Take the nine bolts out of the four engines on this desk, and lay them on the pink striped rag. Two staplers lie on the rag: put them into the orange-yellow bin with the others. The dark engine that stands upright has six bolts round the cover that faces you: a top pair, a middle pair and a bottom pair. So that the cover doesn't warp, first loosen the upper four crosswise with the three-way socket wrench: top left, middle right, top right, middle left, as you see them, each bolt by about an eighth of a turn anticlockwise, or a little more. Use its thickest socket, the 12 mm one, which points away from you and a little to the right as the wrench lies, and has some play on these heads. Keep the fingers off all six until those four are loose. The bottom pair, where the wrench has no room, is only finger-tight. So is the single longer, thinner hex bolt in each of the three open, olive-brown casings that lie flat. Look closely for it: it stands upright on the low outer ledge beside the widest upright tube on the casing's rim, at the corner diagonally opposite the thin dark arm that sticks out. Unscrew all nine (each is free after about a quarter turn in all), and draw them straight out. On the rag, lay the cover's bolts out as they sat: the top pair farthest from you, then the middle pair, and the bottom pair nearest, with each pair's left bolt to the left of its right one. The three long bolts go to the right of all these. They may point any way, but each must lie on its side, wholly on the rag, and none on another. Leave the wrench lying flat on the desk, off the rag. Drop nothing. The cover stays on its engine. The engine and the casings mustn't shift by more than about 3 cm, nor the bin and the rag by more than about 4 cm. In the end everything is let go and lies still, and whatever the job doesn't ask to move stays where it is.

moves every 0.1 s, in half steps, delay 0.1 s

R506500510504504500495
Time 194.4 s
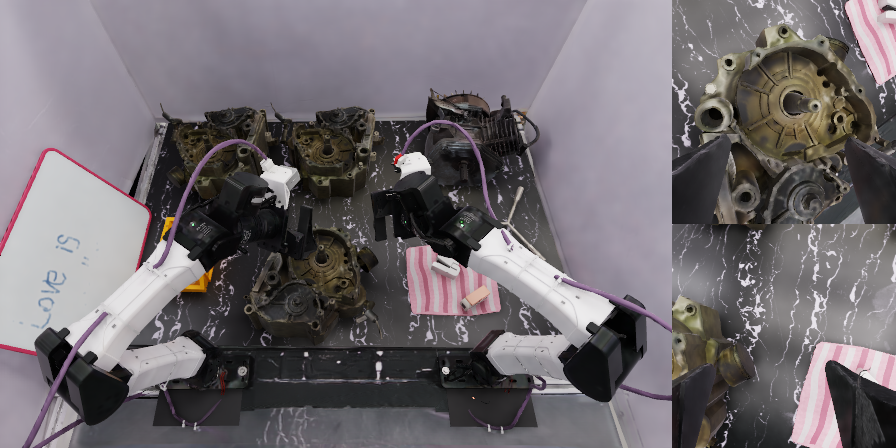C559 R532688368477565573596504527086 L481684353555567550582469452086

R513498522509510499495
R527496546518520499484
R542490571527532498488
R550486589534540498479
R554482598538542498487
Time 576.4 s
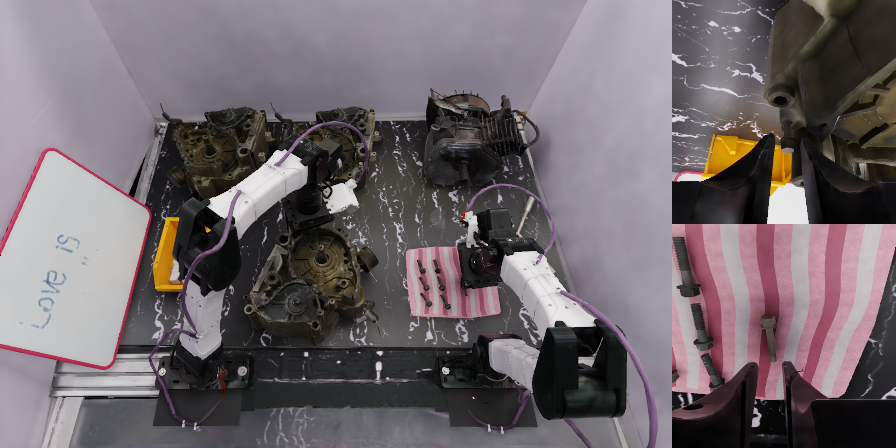C559 R579728346496595532599500510020 L477708369496600498534499406019

R499462510
R499460514
R499460514
R499468514
R498474513 L501496502
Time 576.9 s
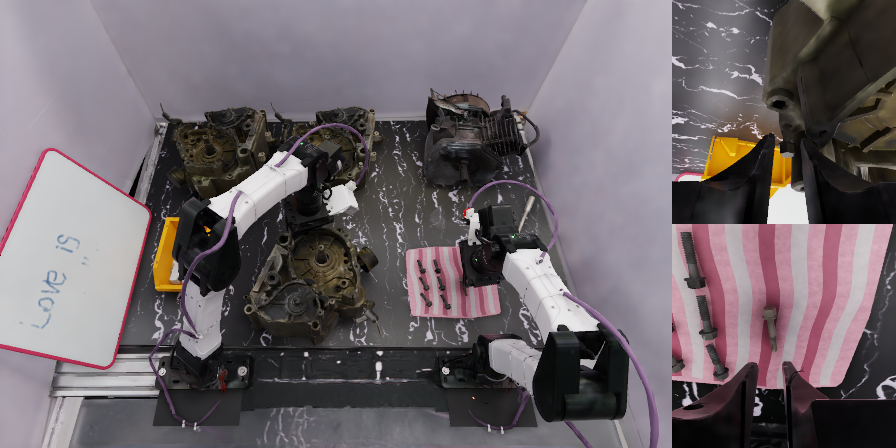C559 R579724345496595531599500510020 L477709369496600498534499406019

R498476513 L502498499
R499476514505500501500
R499476514505500501500
R498480515505500501500
R498488508
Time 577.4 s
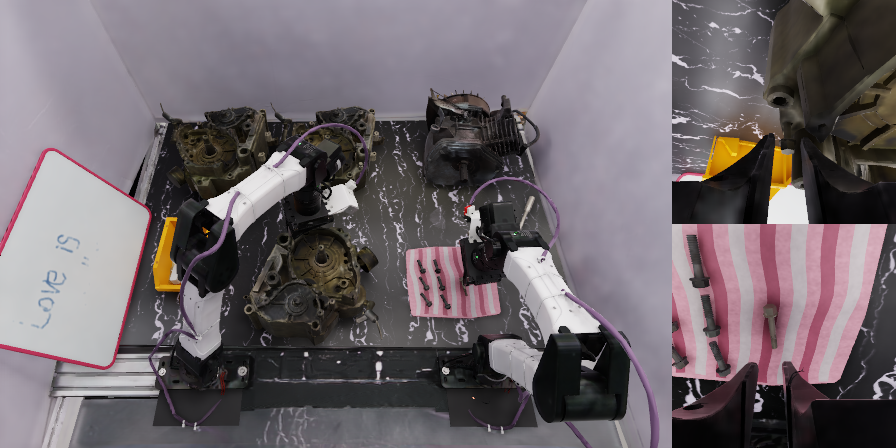C559 R579722347496594533599500510020 L477708369497600499533500406019

hold
hold
hold
hold
hold
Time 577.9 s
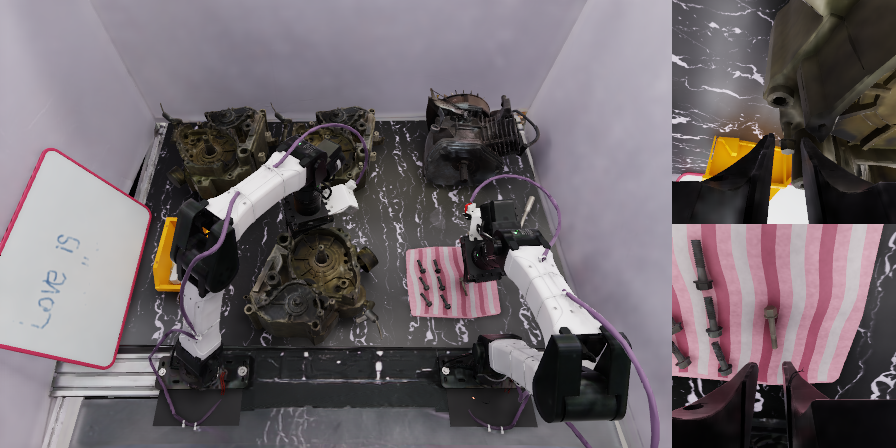C559 R579722347496595532599500510020 L477708369497600499533500406019

L500500500500500500481
L500500500500500500481
L498500501498490501488
L499500503500482500491
R492498510503500501500 L499500503500466500491
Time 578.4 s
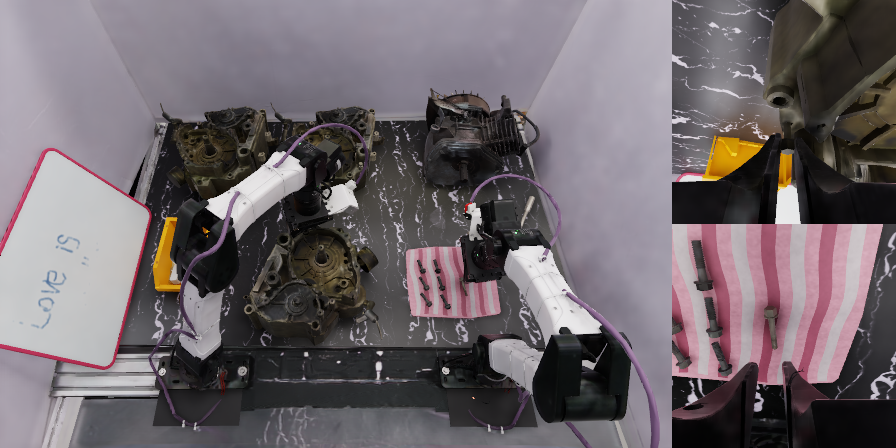C559 R579721347496594533599500510020 L477708369497600499535500406009

R485494518 L499500503500454500491
R467486538507500500500 L499500505497446499491
R450480557510502501500 L499500505497444499491
R451484555510504501500 L500500507497452499491
R451484562513508502500 L499500505497456499491
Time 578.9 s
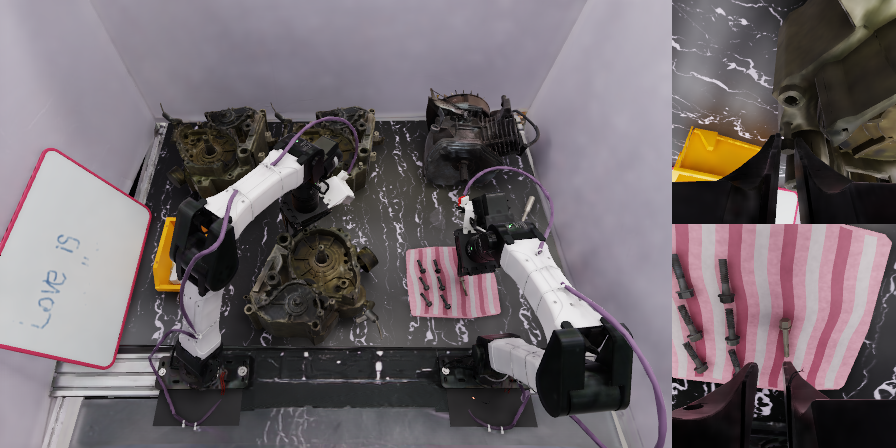C559 R573718353494593535599501514020 L476708369497600500557501418009

R451482566513510502500 L499500505497458499491
R443478576514510501500 L499500505496456500491
R457484560512510500500 L501500506496466500491
R456486559512510500500 L501500506496466500491
R456484559512510500500 L500500504495466499491
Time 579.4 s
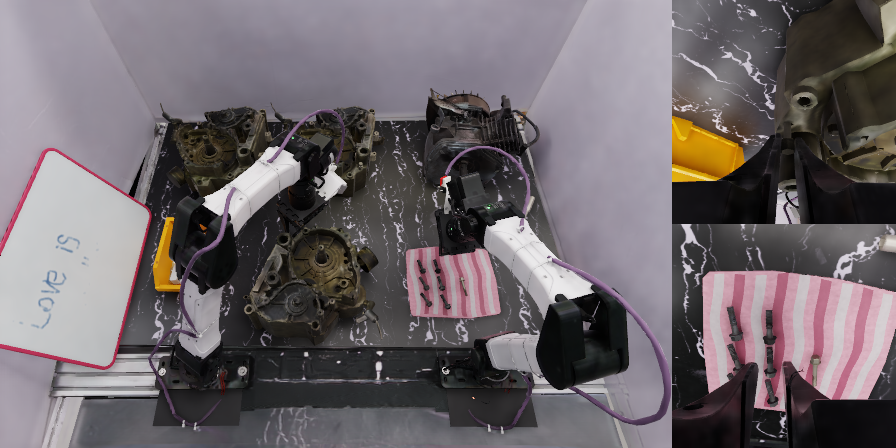C559 R564714363494591541599501512020 L476708370498600500572502430009

R442480571514508501500 L500500504496460498491
R456486559513508502500 L500500504496468498491
R456486559514508501500 L500500504497466499491
R454484560513510499500 L500500504496466500491
R442478574516508500500 L500500504495460499491
